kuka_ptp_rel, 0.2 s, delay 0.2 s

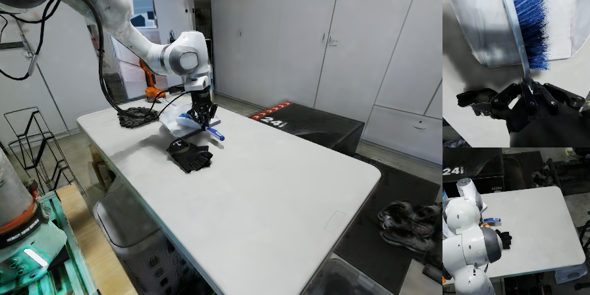R joints 12 21 -8 -110 -3 132 101, 620 27 37, 0 -9 -100, 99 -10 1, 15. Camera 143 -598 437, 56 63 -54, 73 -68 -4

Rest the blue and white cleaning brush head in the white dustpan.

PTP_REL {A1 -0.01, A2 -0.01, A3 -0.03, A4 0.01, A5 0.04, A6 0.09, A7 -0.08}
GRIP(5.4)
